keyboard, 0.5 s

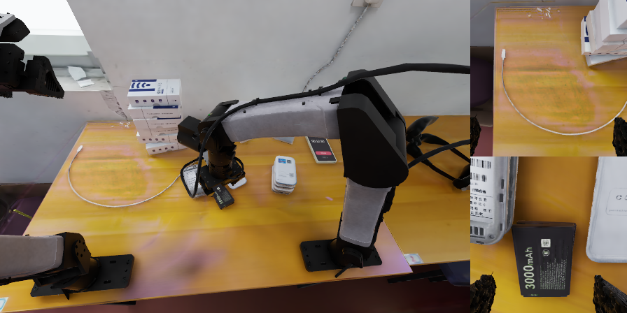R -13 503 282, 1 100 -1, 85 0 52, 71. L -379 237 331, -4 88 48, 100 1 6, 94. Camera 553, 4 78 62, 100 -6 0

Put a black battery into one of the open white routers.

R> f9 s3 q1 x1
